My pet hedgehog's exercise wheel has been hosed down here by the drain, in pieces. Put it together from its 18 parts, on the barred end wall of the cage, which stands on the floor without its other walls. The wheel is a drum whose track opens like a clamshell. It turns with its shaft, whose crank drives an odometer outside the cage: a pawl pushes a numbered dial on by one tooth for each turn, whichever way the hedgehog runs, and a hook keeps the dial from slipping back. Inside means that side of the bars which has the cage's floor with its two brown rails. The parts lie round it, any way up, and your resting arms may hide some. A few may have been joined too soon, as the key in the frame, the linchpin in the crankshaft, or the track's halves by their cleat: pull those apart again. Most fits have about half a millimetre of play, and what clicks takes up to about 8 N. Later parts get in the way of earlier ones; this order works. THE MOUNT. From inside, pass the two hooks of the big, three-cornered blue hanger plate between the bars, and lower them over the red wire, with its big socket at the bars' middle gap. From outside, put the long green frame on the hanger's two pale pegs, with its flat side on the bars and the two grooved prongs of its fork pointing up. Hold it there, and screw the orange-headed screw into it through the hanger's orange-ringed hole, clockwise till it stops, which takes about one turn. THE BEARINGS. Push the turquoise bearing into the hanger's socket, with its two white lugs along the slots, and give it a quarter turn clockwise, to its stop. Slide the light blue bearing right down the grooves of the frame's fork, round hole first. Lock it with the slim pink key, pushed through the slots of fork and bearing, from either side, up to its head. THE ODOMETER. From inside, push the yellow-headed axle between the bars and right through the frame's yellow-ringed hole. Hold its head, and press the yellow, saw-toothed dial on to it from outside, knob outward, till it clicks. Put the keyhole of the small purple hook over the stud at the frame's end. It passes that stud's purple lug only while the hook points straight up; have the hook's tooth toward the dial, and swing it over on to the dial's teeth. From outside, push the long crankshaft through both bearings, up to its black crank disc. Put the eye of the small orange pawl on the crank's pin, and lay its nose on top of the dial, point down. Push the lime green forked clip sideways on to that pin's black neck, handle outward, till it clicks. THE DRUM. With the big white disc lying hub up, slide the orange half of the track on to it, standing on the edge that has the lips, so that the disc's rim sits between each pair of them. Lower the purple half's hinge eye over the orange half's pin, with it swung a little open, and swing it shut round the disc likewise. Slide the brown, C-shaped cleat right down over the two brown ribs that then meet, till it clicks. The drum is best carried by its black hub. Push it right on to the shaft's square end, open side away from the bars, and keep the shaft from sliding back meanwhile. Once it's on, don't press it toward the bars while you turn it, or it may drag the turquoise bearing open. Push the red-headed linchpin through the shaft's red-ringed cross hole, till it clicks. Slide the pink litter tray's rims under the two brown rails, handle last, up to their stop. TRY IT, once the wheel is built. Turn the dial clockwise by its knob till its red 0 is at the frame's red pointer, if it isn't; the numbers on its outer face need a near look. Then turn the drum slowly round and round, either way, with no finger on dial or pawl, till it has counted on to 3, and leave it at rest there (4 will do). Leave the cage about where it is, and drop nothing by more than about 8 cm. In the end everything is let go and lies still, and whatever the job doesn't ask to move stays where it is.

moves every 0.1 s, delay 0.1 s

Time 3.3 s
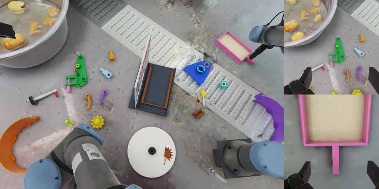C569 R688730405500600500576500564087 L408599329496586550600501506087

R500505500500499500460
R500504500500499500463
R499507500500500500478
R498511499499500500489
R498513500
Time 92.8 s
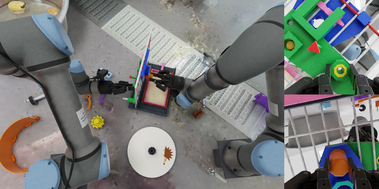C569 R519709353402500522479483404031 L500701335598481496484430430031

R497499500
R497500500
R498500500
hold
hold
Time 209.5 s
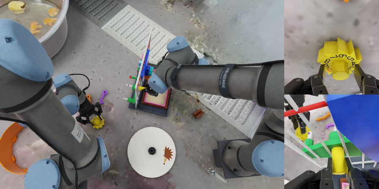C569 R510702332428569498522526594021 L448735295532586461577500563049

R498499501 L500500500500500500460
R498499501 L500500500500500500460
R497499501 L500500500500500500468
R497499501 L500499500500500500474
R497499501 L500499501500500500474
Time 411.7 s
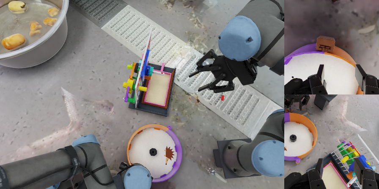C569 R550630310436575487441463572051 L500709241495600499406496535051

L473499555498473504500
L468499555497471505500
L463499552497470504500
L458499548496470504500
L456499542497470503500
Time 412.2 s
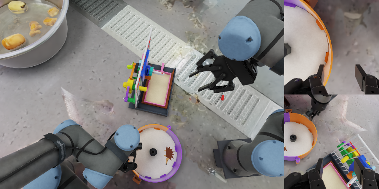C569 R550630310436575487441463572051 L485708264490599491401490491051

L456499535496472503500
L457499528496473503500
L460498522496476502500
L465498517497479502500
L471499512497483501500
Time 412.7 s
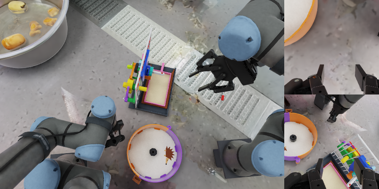C569 R550630310436575487441463572051 L466708277492598482413484454051

L478499508497487501500
L486499505499492500500
L494499502500496500500
hold
hold
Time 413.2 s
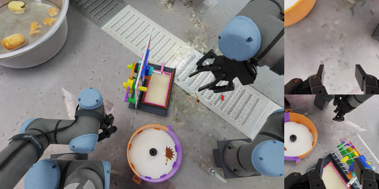C569 R550630310436575487441463572051 L460708279494598479419483444051

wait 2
L499499504500499500500
L494497514502495499500
L487492529504489498500
L476487544506483498500
L465482555508478498500
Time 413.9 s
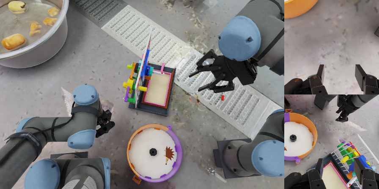C569 R550630310436575487441463572051 L456705287498598482426486434051

L451479561509475498500
L438476561511472498500
L425473558512471499500
L416471550512470500500
L410470540511472501500
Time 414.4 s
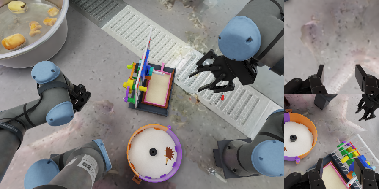C569 R550630310436575487441463572051 L428695312504600499460501408051

L409470529511473502500
L414473518510476503500
L425476509508480503500
L442481503505485502500
L463488500503491501500
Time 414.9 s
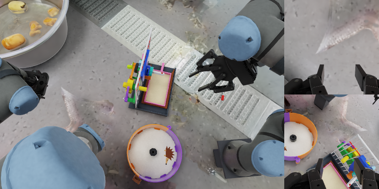C569 R550630310436575487441463572051 L392683320498599513494513401051

L484495500502496501500
L495498500
hold
hold
hold
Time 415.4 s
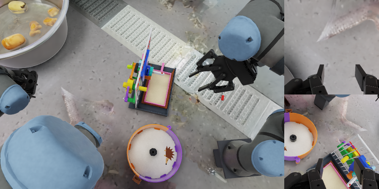C569 R549631310436575487441462572051 L388682320497599515497515401051

hold
R495507499501498499500
R482526495503491496500
R465552487506482491500
R452576476509473487500
R448589465512468486500
R452593457513466486500
R462586455513468487500
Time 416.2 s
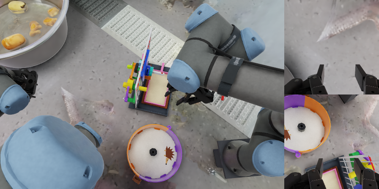C569 R530662299457587478413467537051 L388682320497599515497515401051

R473572459511473489500
R485547472507482493500
R494522486503491497500
R499506496
hold
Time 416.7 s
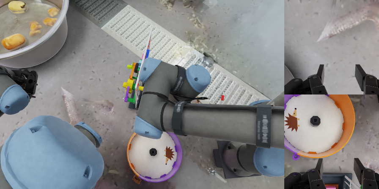C569 R523682287472593478404474510051 L388682320497599515497515401051

hold
hold
R498507496501497499500
R494525484504490497500
R491550467509479494500
R492571453513470491500
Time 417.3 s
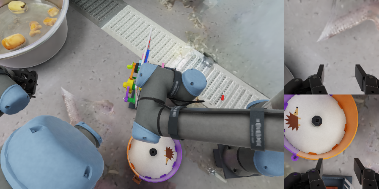C569 R521689282477595479403477499051 L388682320497599515497515401051

R496581445515463490500
R503582445516461490500
R509574450515463491500
R512559462513470493500
R510538476509480496500
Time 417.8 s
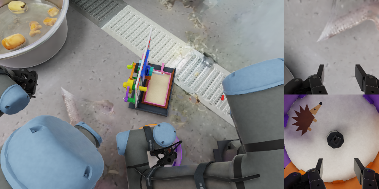C569 R523723260499600496418497444051 L388682320497599515497515401051

R505517490504490498500
R501504497501497500500
hold
hold
hold
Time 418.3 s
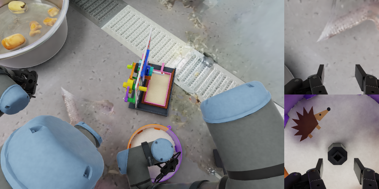C569 R525728257500600500423500436051 L388682320497599515497515401051

hold
R500505500500500500508
R501512499500500500508
R501512499500500500508
R502513499
R502513499
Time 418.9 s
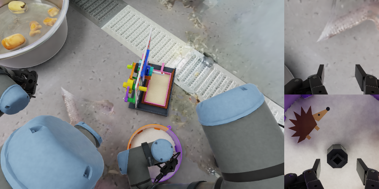C569 R524731257500600500423500436060 L388682320497599515497515401051

R502512500
R501510500
R501510500
R500513500
R500513500
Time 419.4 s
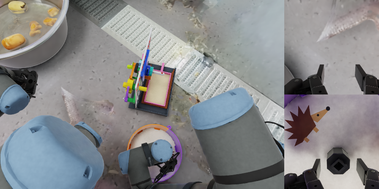C569 R525736257500600500423500436060 L388682320497599515497515401051

R500513500
R500512500
R500509500
R500504500
hold
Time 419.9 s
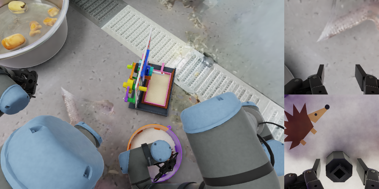C569 R525740257500600500423500436060 L388682320497599515497515401051

R500501500500500499460
R500501500500500499460
R500501500500500500460
R501500500500500500460
R501500500500500500461
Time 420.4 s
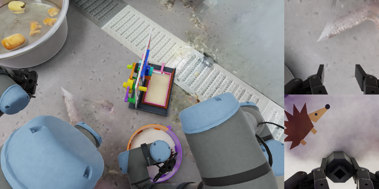C569 R525740257500600500423500436039 L388682320497599515497515401051

R501500500500500500461
R500500500500500500461
hold
hold
hold
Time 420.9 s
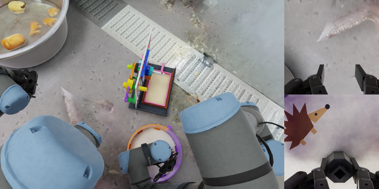C569 R525740257500600500423500436039 L388682320497599515497515401051

hold
R500495500
R500490500
R500486500
R500485500
R500485500
R500485500
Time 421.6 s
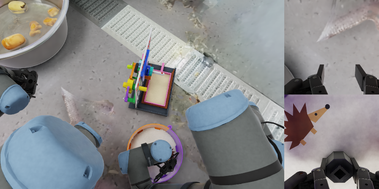C569 R525735257500600500423500436039 L388682320497599515497515401051

R500490500
R500495500
hold
hold
R500496503499501501490
R500486512496503502490
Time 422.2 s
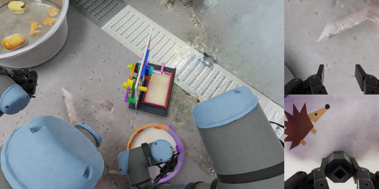C569 R525733257500600500423500437039 L388682320497599515497515401051

R501471525493506505490
R504455538489508508490
R509443548488510512490
R516435555488511515490
R523431558490511518490
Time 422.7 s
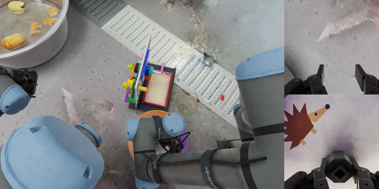C569 R527713273486598485417480448039 L388682320497599515497515401051

R531429557491511520490
R536432551494510521490
R539438543497510520490
R537447534500508517490
R530460524501507513490
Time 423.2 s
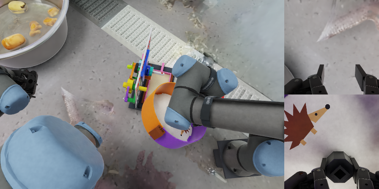C569 R543684296455587482420451464039 L388682320497599515497515401051

R520475514501504508490
R509489506501502504490
R502497502
hold
hold
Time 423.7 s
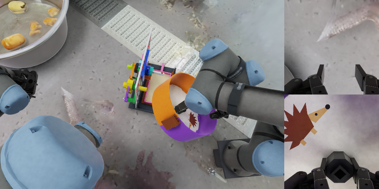C569 R548677299448584485423446466039 L388682320497599515497515401051

hold
R499502503
R498505510501502502490
R497509522503505505490
R497512535505508508490
R499517547506510510490
R502519557508512512490
R508520566510514513490
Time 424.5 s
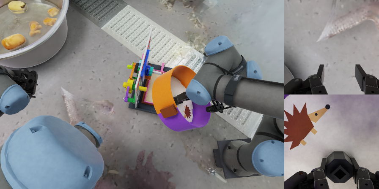C569 R546683316437577498426439471039 L388682320497599515497515401051

R516520572512516513490
R524519576514516512490
R533518576515516512490
R541515574516516511490
R549513570516517510490
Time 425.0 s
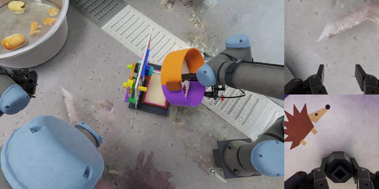C569 R557691349426560530433431474039 L388682320497599515497515401051

R553511564517516508490
R556509556516515506490
R556507547515514505490
R553504538513512504490
R546503529511510503490
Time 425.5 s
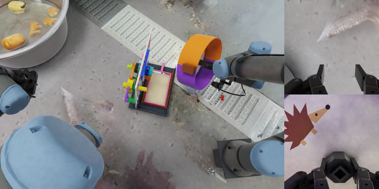C569 R581695374431542560434430473039 L388682320497599515497515401051

R535502520509507501490
R522501511505505501490
R510501505503502500490
R503501501
hold
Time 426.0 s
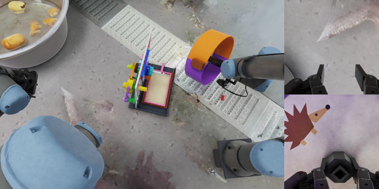C569 R590695380435535567433432471039 L388682320497599515497515401051

hold
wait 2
R495500499500499501490
R483500496501496504490
R465500491501492509490
R449499483502488513490
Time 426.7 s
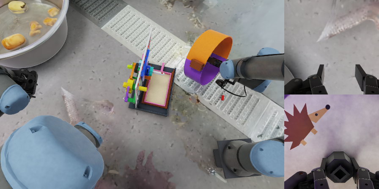C569 R585695378431532565437429468039 L388682320497599515497515401051

R437498475502484515490
R432497466502481516490
R433497458501479517490
R438496452500479516490
R445496450499479514490
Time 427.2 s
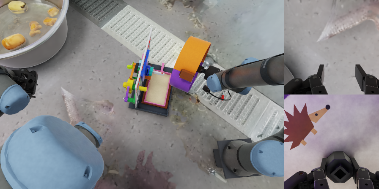C569 R557694363410510542468418453039 L388682320497599515497515401051

R455496453499482511490
R467497461499485508490
R481498474500491505490
R492499489500496502490
R498500497
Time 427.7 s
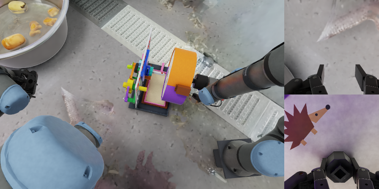C569 R544692347403499523488415449039 L388682320497599515497515401051

hold
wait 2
L504501503500501498500
L514504509499504493500
L530508519498509487500
L547510528497513480500
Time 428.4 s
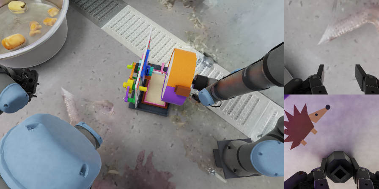C569 R543692347403499524488415449039 L392683322505599514494514401051

L562511534497516474500
L574509536496517469500
L585506536495518465500
L592501536493516463500
L596497534492514462500
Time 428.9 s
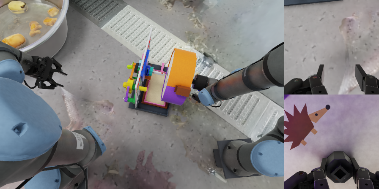C569 R543692347403499524488415449039 L425686338552585501476516404051

L596493533490511462500
L593491531488509464500
L588491531487506466500
L580494529486503471500
L572497527486500475500
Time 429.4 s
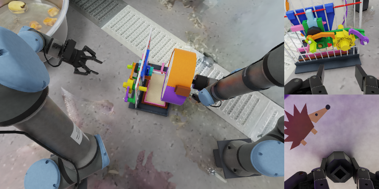C569 R543692348403499524488415449039 L465683353588544481473514405051

L562501524486499480500
L552503520488498485500
L539505516490499489500
L525504509494499494500
L511502504497500497500
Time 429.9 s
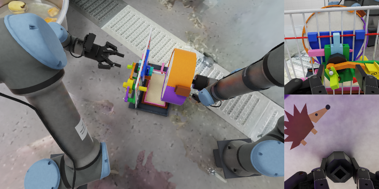C569 R543692348403499524488415449039 L487683362596518477476503403051

L503500500
L501500500
hold
hold
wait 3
L502501499500500500460
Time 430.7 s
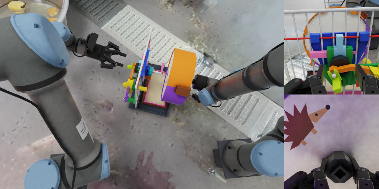C569 R543692348403499524488415449039 L487683362596518477477502403051

L503501499499500500460
L504501499498500500460
L504501499498500501465
L507501499497500501480
L510502499497500501490
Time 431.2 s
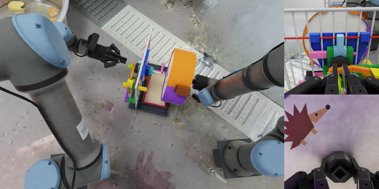C569 R543692348403499524488415449039 L489684362596518477477500403001

L509501499
L508502499497500501500
L507502498497500501500
L509502498496500501500
L505501499
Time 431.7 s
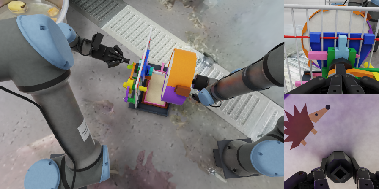C569 R543692348403499524488415449039 L493685361595518476476495403001

L505501499
L504501499
L506501498
L505501498
L505501498
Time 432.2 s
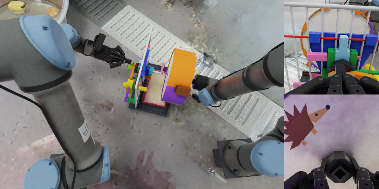C569 R543692348403499524488415449039 L495685361595518476476494403001

L505501498
L505501498
L504500499
L503500499
L503500499
